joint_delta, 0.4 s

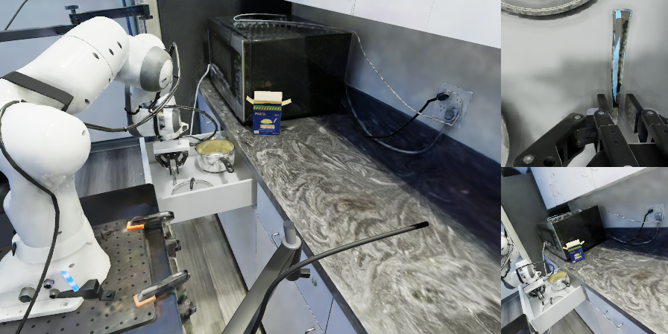R joints 49 70 16 -82 -28 147 -3, 301 603 -162, 0 0 -100, -98 18 0, 25. Camera 180 -556 582, 32 78 -54, 93 -38 0

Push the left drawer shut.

R482372518394500476514499
